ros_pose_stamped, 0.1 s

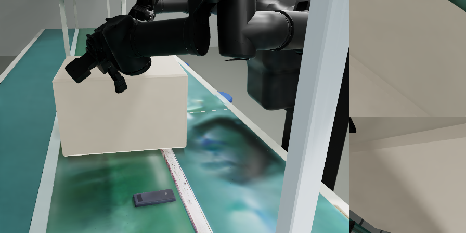R 484 -278 293, 55 63 -55, 4 64 77, 108. L 524 -39 267, -10 -73 -68, 53 -62 58, 108. Camera 562 998 566, -22 -90 -38, -97 24 0
right_pose: {position: {x: 0.4843, y: -0.2781, z: 0.2932}, orientation: {x: 0.137, y: 0.871, z: 0.400, w: 0.252}}
right_gripper: {position: 0.1078}
left_pose: {position: {x: 0.5240, y: -0.0388, z: 0.2674}, orientation: {x: 0.885, y: 0.236, z: -0.155, w: 0.369}}
left_gripper: {position: 0.1078}

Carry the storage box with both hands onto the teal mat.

right_pose: {position: {x: 0.4680, y: -0.2552, z: 0.3156}, orientation: {x: 0.116, y: 0.856, z: 0.442, w: 0.242}}
left_pose: {position: {x: 0.5065, y: -0.0722, z: 0.2933}, orientation: {x: 0.877, y: 0.218, z: -0.163, w: 0.396}}
